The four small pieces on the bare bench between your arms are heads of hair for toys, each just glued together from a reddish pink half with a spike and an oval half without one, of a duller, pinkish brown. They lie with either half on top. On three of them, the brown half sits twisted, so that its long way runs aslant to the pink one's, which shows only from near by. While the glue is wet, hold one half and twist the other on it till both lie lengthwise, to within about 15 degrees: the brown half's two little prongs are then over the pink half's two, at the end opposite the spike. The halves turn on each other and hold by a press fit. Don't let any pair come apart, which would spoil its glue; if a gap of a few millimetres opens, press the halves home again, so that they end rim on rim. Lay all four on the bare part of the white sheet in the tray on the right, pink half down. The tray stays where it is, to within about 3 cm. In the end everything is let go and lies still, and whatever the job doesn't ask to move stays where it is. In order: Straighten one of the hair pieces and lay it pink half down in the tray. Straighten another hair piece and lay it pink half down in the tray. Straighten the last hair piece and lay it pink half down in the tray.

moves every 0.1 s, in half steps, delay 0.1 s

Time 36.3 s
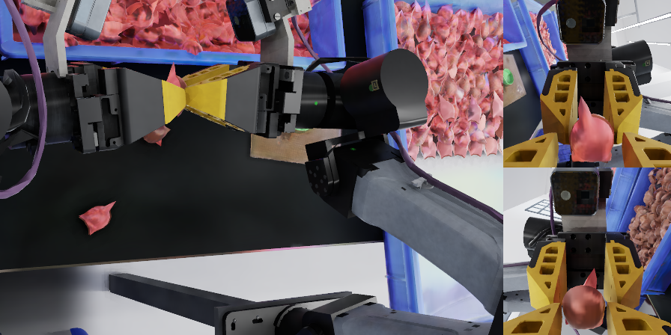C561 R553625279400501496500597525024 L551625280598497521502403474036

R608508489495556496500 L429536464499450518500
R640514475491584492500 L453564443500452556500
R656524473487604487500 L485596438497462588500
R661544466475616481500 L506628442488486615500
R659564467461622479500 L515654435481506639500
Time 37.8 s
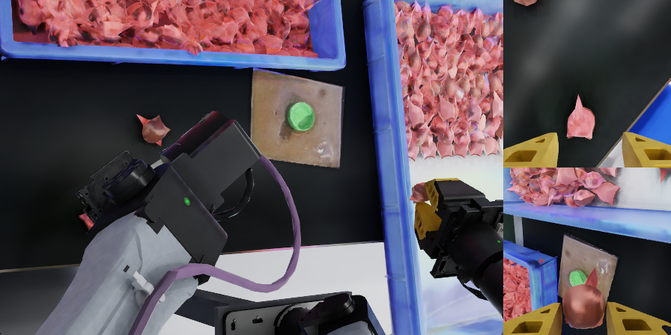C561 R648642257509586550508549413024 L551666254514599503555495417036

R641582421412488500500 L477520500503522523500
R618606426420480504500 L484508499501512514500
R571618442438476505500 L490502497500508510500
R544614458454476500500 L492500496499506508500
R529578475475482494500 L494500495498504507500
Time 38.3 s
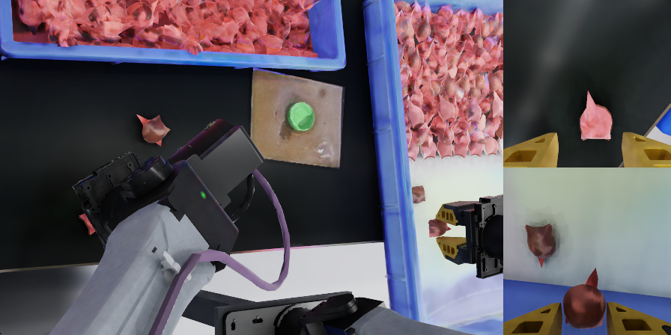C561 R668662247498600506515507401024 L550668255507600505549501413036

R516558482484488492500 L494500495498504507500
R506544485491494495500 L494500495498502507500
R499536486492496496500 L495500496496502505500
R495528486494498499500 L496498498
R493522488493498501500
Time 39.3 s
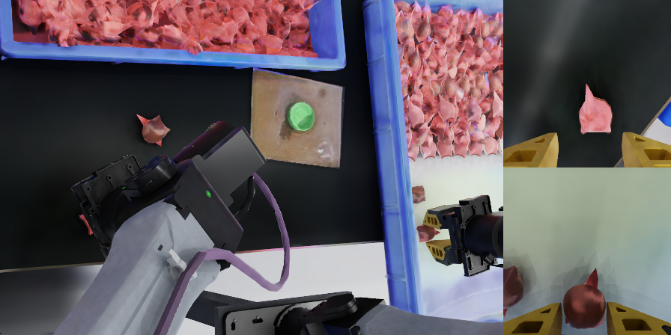C561 R671670246502600502520502402024 L548668254504600503547501412036

R494508492
R498504497
hold
hold
hold
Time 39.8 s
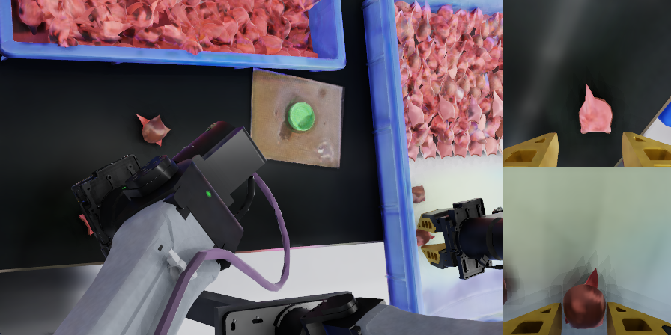C561 R671671245502600500520499402024 L548668254504600503547501412036

hold
hold
R498500501500500500514 L502504499
R500500500500500500514 L502508496498498501500
R500500500500500500509 L499520493496498505500
L498530491492496509500
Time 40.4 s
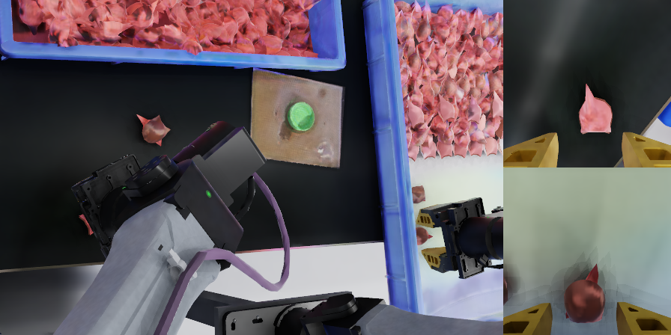C561 R671671245501600500520499402037 L548669254503600503547501412036

L498532491493496508500
L501528494496496505500
L506520498
L506520498
L507518499
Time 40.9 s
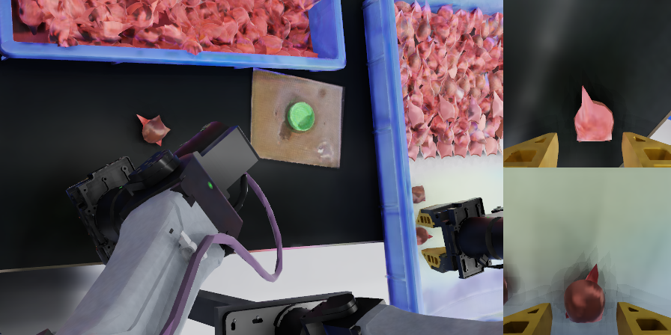C561 R671671245501600500520499402037 L547673253499600499547500412036

L504514499
L503514498
L502512496
L502512496
L502512496
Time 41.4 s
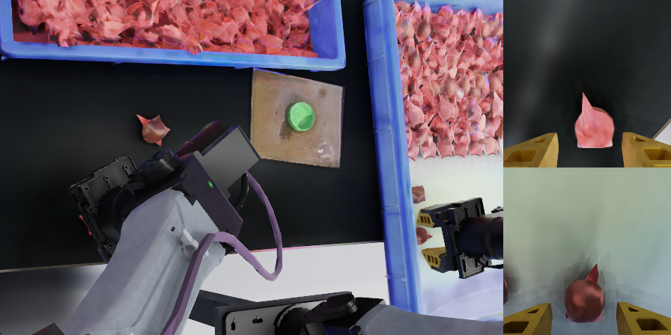C561 R671671245501600500520499402037 L548673253500600500547500412036

L499512496
L496510495
L494508495
L494506495
L496502498
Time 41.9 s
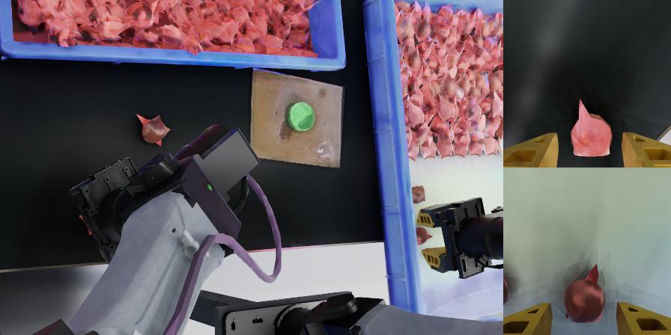C561 R671671245501600500520499402037 L549674253500600500548500412036

hold
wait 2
R500486500 L497500500500500500495
R500472500 L497500500500500500495
R497432502512502496500 L497500500500500500492
R494394505521504491500 L498500501500500500492
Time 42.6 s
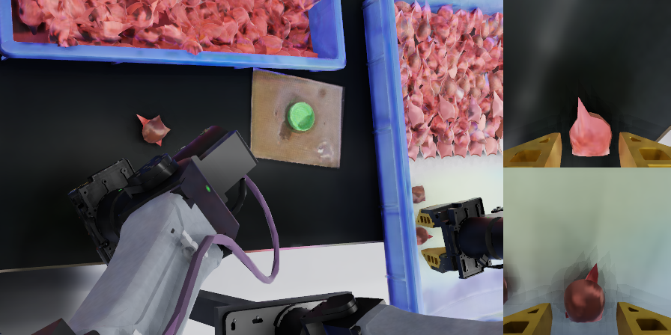C561 R670671245501600499520499402037 L548675253500600500548500413030

R465358520541498484500 L500498500500500500492
R435342533555490480500 L500498500500500500492
R383372548568472480500 L500500500500500500492
R342412557575458482500 L500500500500500500495
R317450564579440484500 L500484500500500500495
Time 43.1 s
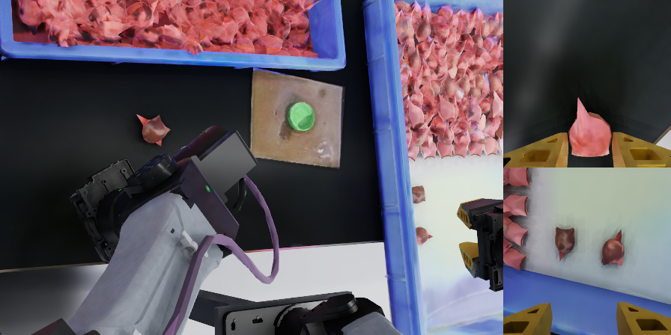C561 R663647248520594527527521406037 L548675253500600500548500413023

R315456575585428482500 L500470500502500499506
R328448578588416477500 L502432503501488472500
R335444580592408474500 L504396505501476446500
R345436577592400474500 L505370514507464411500
R351434573590394476500 L503370513507458391500
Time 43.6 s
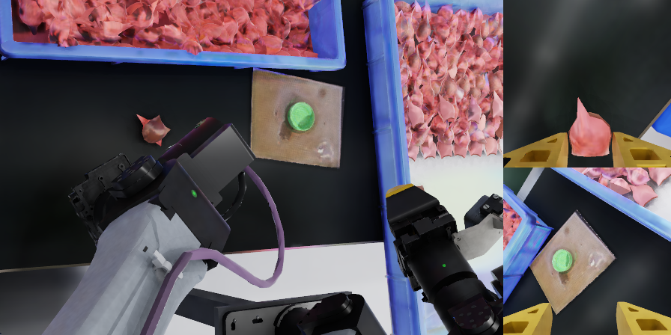C561 R629643258508567573567551446037 L548666255514599504554496416023

R358428568587390475500 L509384521515466379500
R360422561589386474500 L522384538526474371500
R362416554591384477500 L527378560551494370500
R366412549592384479500 L525364577572506371500
R365410544592382484500 L522348594594534386500
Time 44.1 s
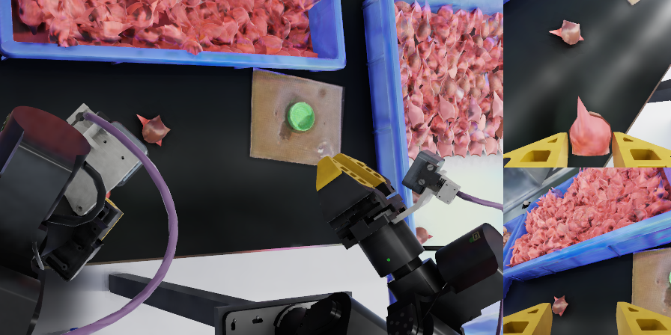C561 R602640270455534582581554522037 L541651260568568528564464432023

R364406540596380486500 L519328602615554400500
R356400536603378493500 L539324596621576421500
R344398530609374497500 L553338581619590438500
R345392522611380503500 L558362551606584453500
R351390514607388508500 L559374533596576464500
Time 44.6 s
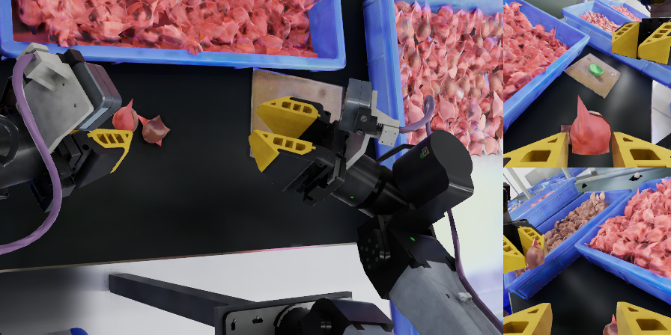C561 R576638279409514540542543580037 L546638277594520529534466412023

R395406495591420510500 L540392509580556476500
R434426483569446510500 L522418486559538485500
R471452479545468508500 L508438478541524491500
R489468486529480505500 L506456488529516495500
R497472490522486503500 L505466494520512497500
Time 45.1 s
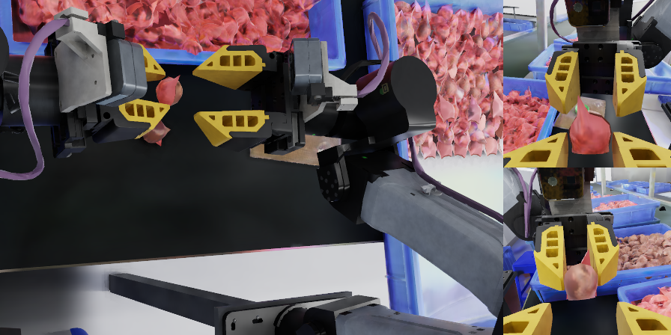C561 R558629281400502502502511599037 L551627280600501509509493401023

R498472491518488504500 L505470496518510497500
R498474494515490503500 L503474498516508498500
R498476494514490502500 L503484498509504498500
R499482496510492503500 L502494499
R499488496506494501500
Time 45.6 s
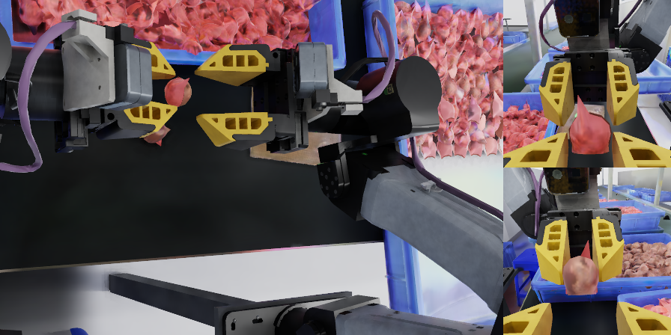C561 R558626281400501499499505600037 L552623280600499505505501400023

R499496496
R499498498
hold
hold
hold
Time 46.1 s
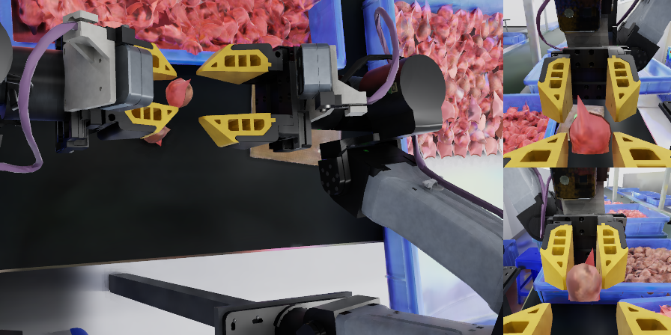C561 R558625280400500496496503600037 L552623279600499504504501400023

hold
hold
hold
hold
hold
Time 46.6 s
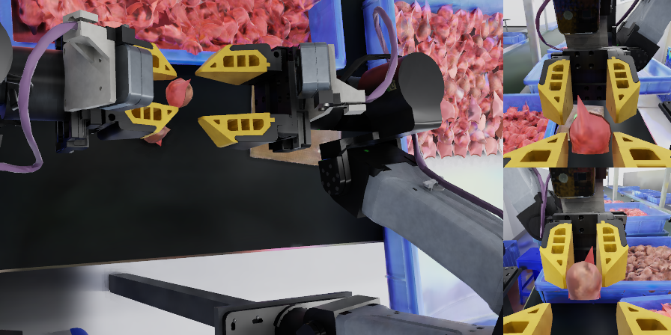C561 R558625280400501496496504600037 L552623279600499504504501400023

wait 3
R496500501
R490500500
R482498499
R476496501
R476496506
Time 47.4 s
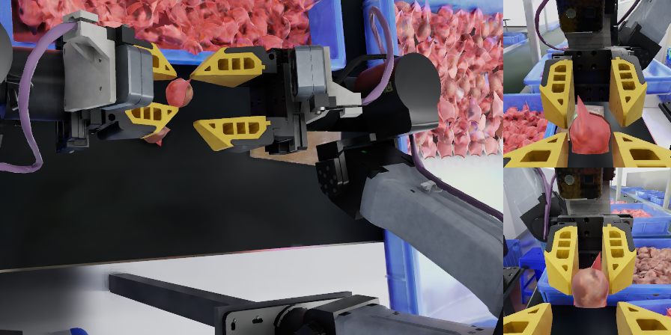C561 R555625279400501494494503600037 L552623279600499504504501400023

R483498508500506500500
R492500509500508500500
R497500510500506500500
R499500508
R501502507
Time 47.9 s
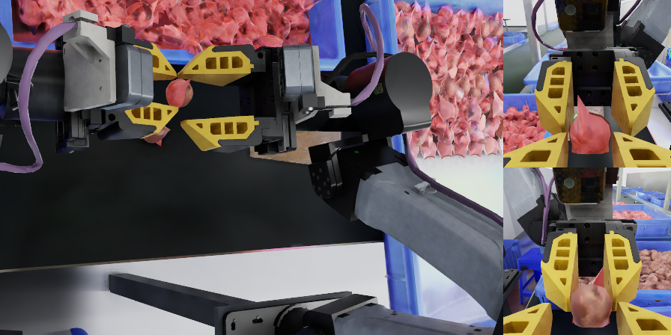C561 R553624279400501494495502600037 L552623279600499504504501400023

R501502507
R499502506
R501502504
hold
hold
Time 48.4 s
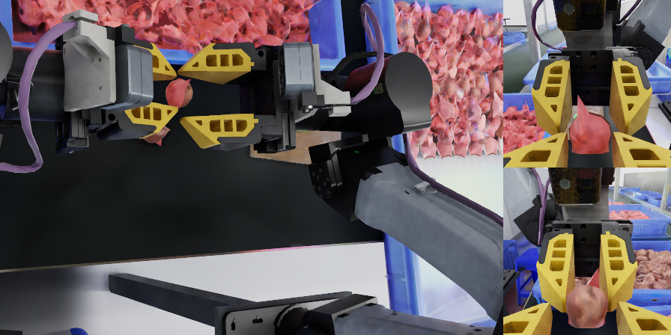C561 R553624279400501496496502600037 L552623279600499504504500400023

hold
R501500502498500501495
R501500502498500501495
R500502500500500500492
R500504500497500500492
R500504500497500500492
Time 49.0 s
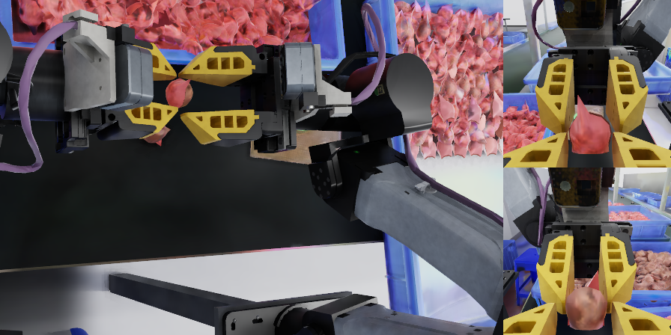C561 R553624279400500496496502600028 L552623279600499504504500400023

R500504500497500500492
R500504500497500500492
R500504500497500500495
R500504500497500500495
R499504498499500498506
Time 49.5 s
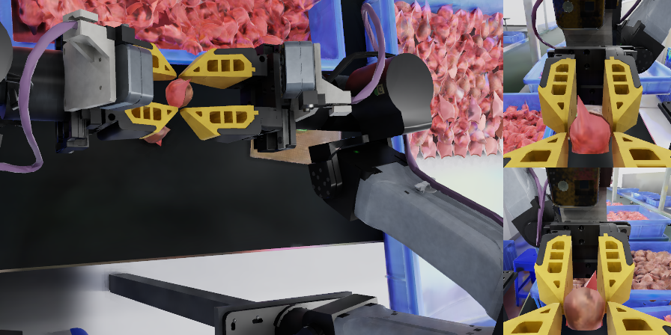C561 R553624280400500497497502600024 L552623279600499505505500400023

R496502498
R496502498
R496502498
R496502498
R496502498
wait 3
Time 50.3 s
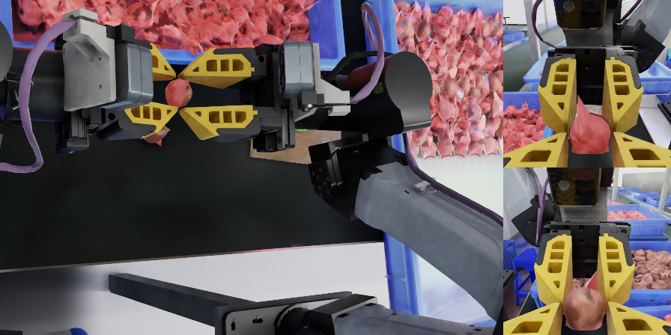C561 R553624280400501497497502600024 L552624279600500505505499400023

hold
hold
hold
hold
L502498499503502500514
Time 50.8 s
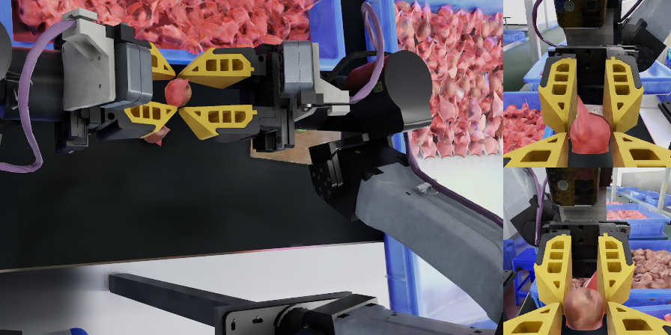C561 R552624280400501497497502600024 L552624280600500505505499400023

L502498499503502500514
L502498499503502500509
R505498504
R505498504
R505498504
R521498504501506502500 L490500500500496500500
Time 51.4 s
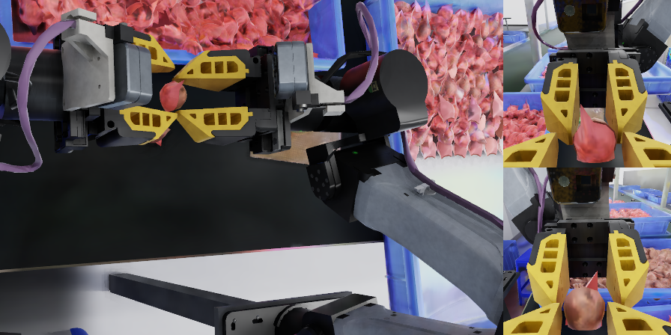C561 R552625279400501496496504600024 L552623280600500505505500400036

R536498505501512502500 L477500500500492500500
R578502503493536501500 L453502498484474502500
R614502497484556499500 L432510497468458505500
R648506491470582501500 L419520497440438511500
R661518492454600500500 L421532503415426515500
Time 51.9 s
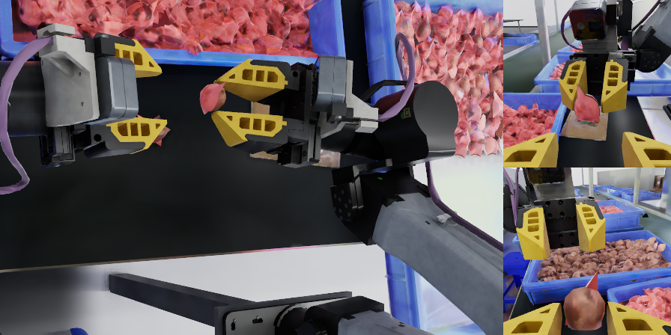C561 R565625280402502517517506598024 L546619277599500515515500401036

R663540488435610508500 L424552503392422523500
R658556489423614515500 L421578503374420530500
R658578489408614526500 L416584499362424541500
R659592486401614536500 L408576486358426552500
R662594480398614544500 L406570467366438556500
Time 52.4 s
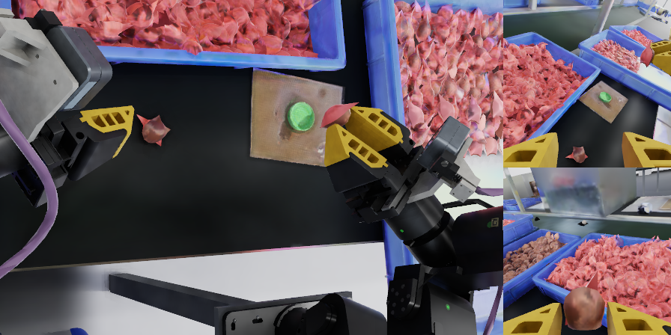C561 R598623277439511579578525557024 L535618279585525546552465422036

R660576472405612544500 L405572450370446558500
R665564465408608541500 L416578444390460547500
R672562460406604542500 L429576438413470537500
R679564457406598542500 L451564444440482524500
R680560454407590540500 L469540463461488512500
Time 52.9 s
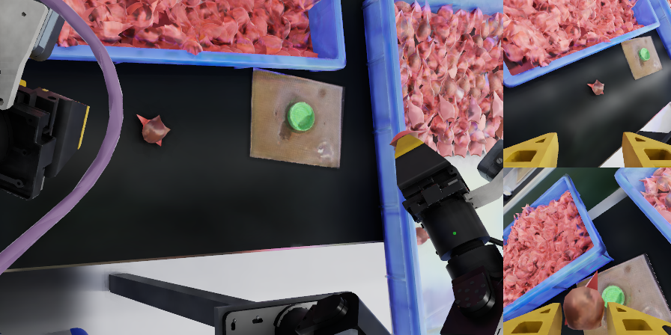C561 R631634273495554584578555469024 L523624275561569539579451463036

R679550450412580533500 L480522480476492506500
R680544449414572529500 L484512492484494502500
R675546445418562525500 L486508498487494503500
R671548443420554524500 L487508500488494501500
R639584445426544522500 L490506500491496502500
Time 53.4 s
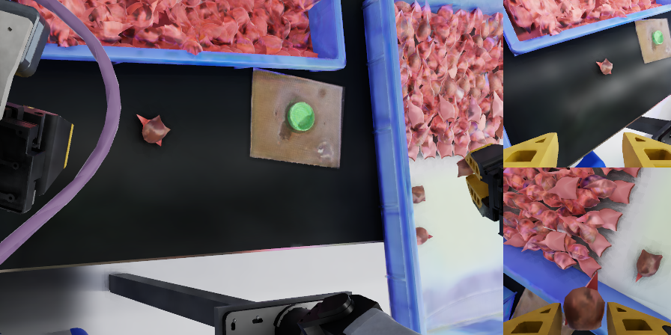C561 R669644268509592539539532414024 L521628272557576533582451470036

R611616447432534523500 L495504496
R554626453446522519500
R525618460460514513500
R509578473476510506500
R508556484487508500500
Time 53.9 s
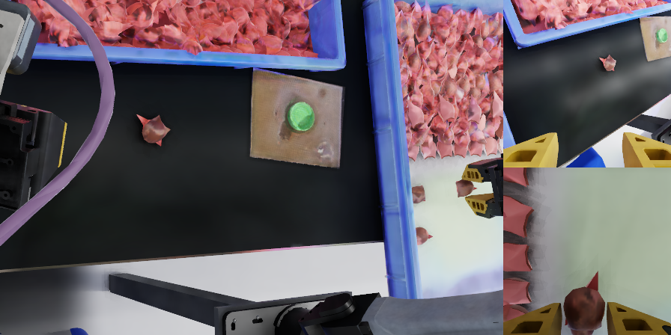C561 R686664263501600503524503403024 L520628271556577531583451473036

R503546488493508501500
R500544487494506502500
R497538490495506504500
R497532490495506504500
R494526489495506504500
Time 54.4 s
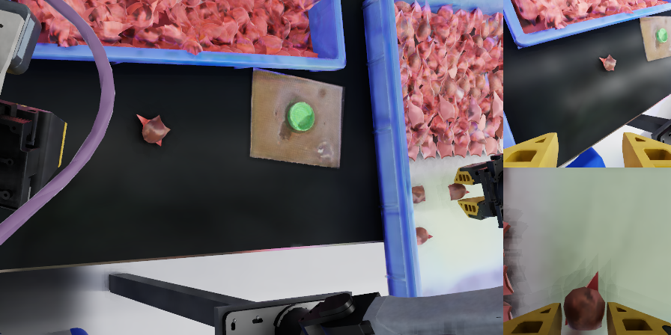C561 R688668263503600501523500403024 L520628272556577531583451473036

R494524489495506504500
R491524489496506505500
R493524488496506505500
R493522491496504505500
R495514494
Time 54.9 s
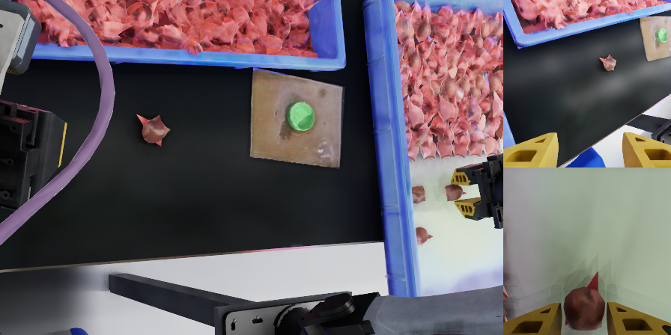C561 R687670262502600500522500402024 L520628272556577531583451473036

R499506496
hold
hold
hold
hold
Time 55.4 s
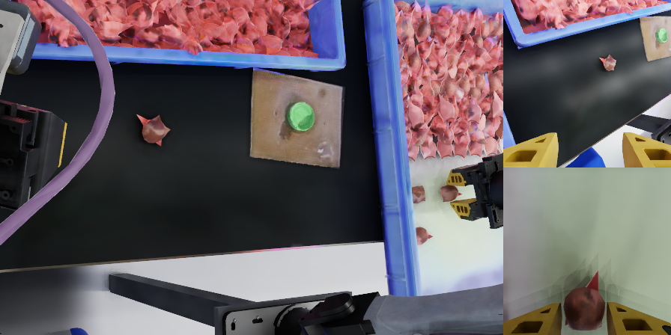C561 R687671262502600500521499402024 L520628272556577531583451473036

R499498498500500500514
R500498500500500500513
R500498500500500500509
hold
hold
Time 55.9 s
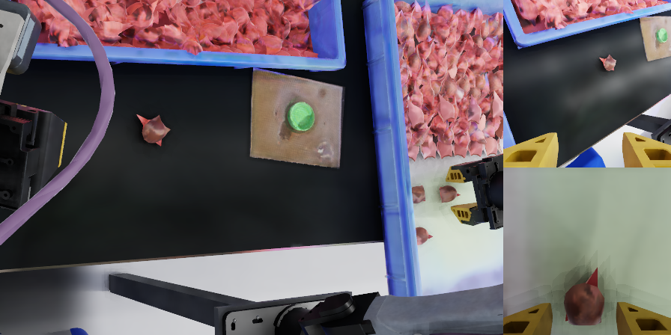C561 R687672262501600500521499402037 L520628272556577531583451473036

hold
R500482500
R500468500
R493424501499506498500
R487382503499510498500
R443358511501510494500
R397354517499508493500
R336400521498500497500
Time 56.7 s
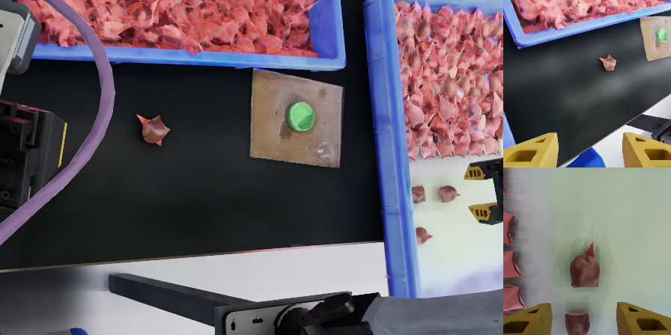C561 R685659263504600500516499401037 L520628272556577531583451473036

R307452516494496502500
R297492506492494503500
R310500506494494499500
R320494513501488494500
R327492515504486492500
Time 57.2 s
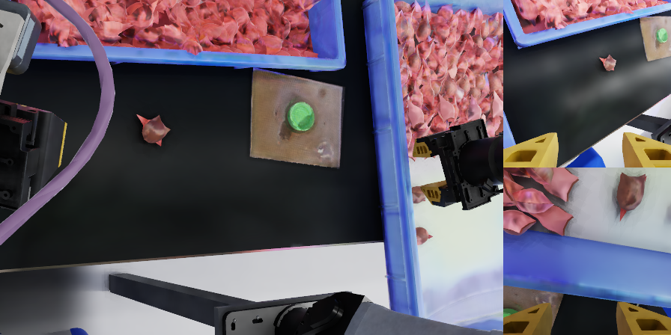C561 R648652268506600499528497404037 L520628272556577531583451473036

R329494514504482492500
R329498511505480494500
R330498513506480495500
R333498513509480495500
R335498519512484496500
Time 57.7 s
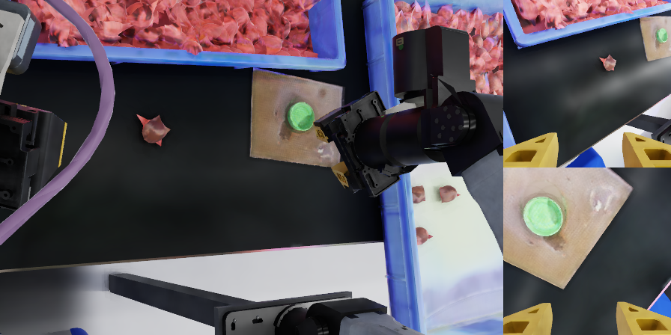C561 R610652272509600503551498414037 L520628272556577531583451473036

R334500528513488497500
R329502541516492501500
R327502548520494502500
R356532543518502504500
R387558534515506503500
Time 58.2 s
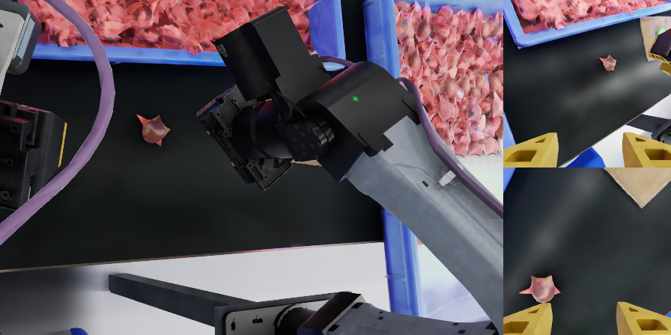C561 R575656275510599507565499424037 L520628272556577531583451473036

R437560526512510503500
R466548524512510506500
R482524519511508504500
R490512510507504502500
R492506506
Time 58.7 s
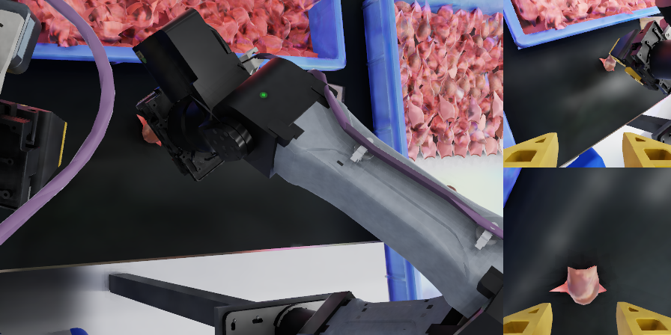C561 R565666278509599511562503421037 L520628272556577531583451473036

R496502501
R497502500
hold
hold
R499502498
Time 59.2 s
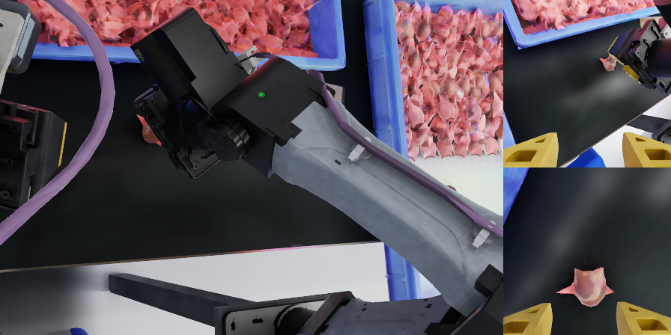C561 R564666279508599513561505421037 L520628272556577531583451473036

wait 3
R500512497499498498500
R499524496496494495500
R499530496494494495500
R499530496494492495500
R500522497495492496500
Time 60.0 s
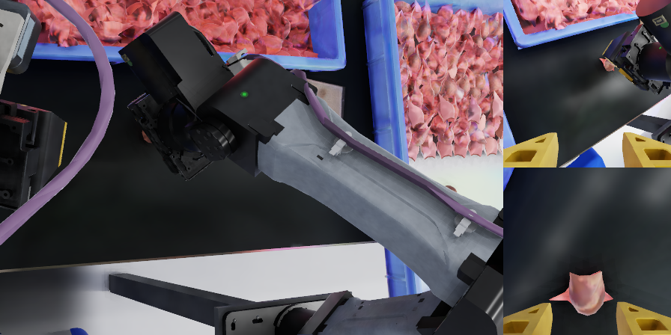C561 R564670278511599511562502421037 L520628272556577531583451473036

R500516497498492497500
R500510497498492497500
R500508497498492497500
R502504499497492500500
R502502499497492500500
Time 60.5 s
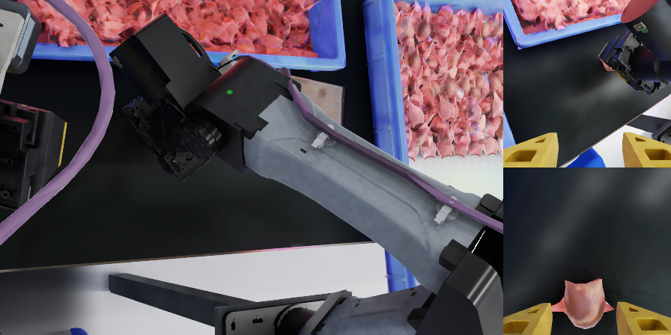C561 R564673278513599509563499422037 L520628272556577531583451473036

R502500499498494501500
hold
hold
hold
hold
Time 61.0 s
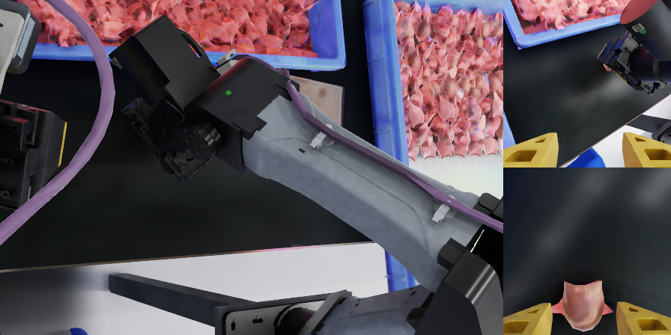C561 R564673278513599509565499424037 L520628272556577531583451473036

hold
R497498500500500500495
R497498500500500500495
R497498500500500500492
R498498501500502500492
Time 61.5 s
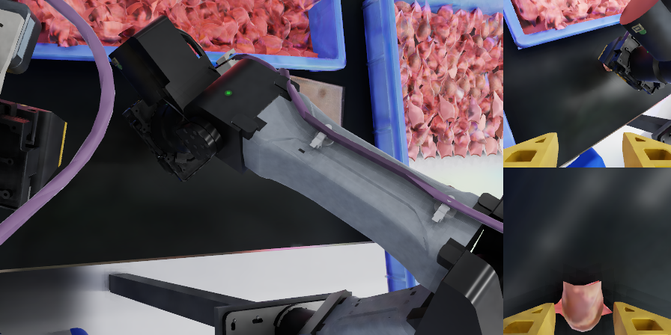C561 R564673278513599509565499424031 L520628272556577531583451473036

R498498501500502500492
R498498501500502500492
R498498501500500500492
R498498501500500500495
R498498501500500500495
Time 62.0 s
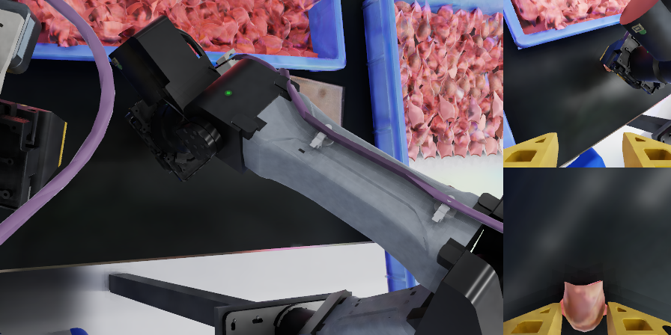C561 R564673278513599509565499424024 L520628272556577531583451473036

R498498501500502500506 L505500504505502496500
L511500507511506494500
R498484501 L521498511526512488500
R498470501 L534498511538520483500
R498438501505508529500 L544500511557528476500
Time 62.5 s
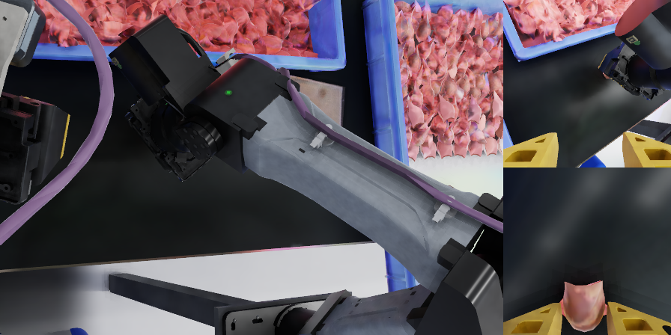C561 R564673278513599509565499424024 L521628274558574535581452468036

R499412498510518558500 L552492515574536471500
R496388495521520592500 L558486519588544470500
R487384500533518614500 L557476524596550471500
R471394505544504622500 L556468523604554475500
R457394513557492628500 L553462519608558477500
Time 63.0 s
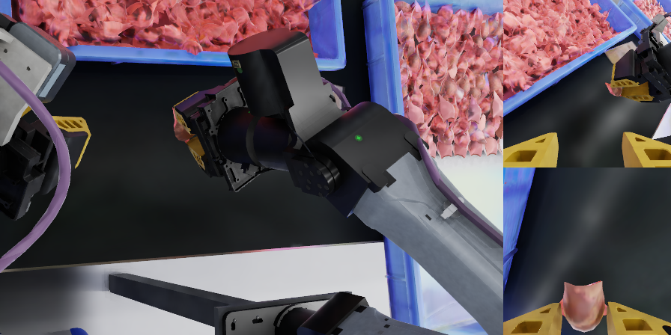C561 R569657276475595521548530418024 L529630276576546546564460434036

R450382521574474625500 L554462514609560481500
R450364524590462620500 L555466508609564484500
R446340525607444605500 L557466499607566488500
R444320519621430591500 L559466487607568491500
R428328508620416574500 L560468476596564494500
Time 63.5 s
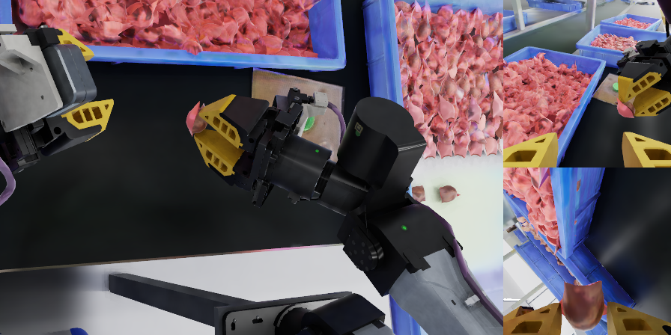C561 R567646278424549543515577438024 L537627282593512534535500406036

R418348493618408558500 L554472471585558495500
R421382480600418544500 L545472473563544497500
R429404471584430533500 L538472481545532496500
R452410471570450524500 L526482482526520498500
R475414474556468517500 L516492485512512499500
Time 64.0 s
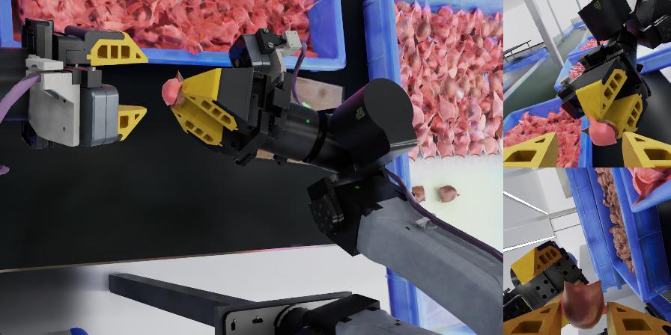C561 R554633281402509519505598479024 L546624280600500508507540408036

R490434480543482512500 L510496490504508499500
R493454485530488509500 L508500491
R495460486526490508500 L509500493
R495464486522490506500 L509504493
R496470488519492505500 L508504494494502499500
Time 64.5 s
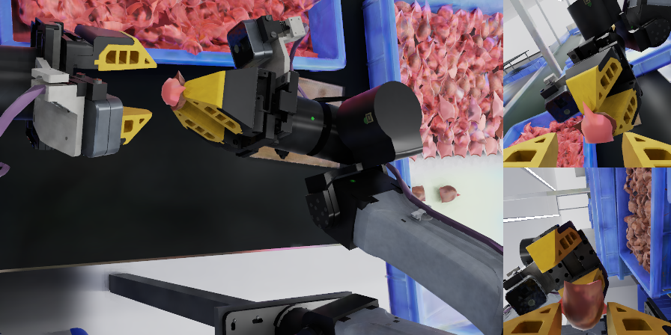C561 R553629279401504515502599489024 L547623279600500506505544410036

R497474492515496503500 L505504496493502501500
R499480496512498503500 L502504499493500501500
R500486500508500501500 L502504499
R501490502
R501496502
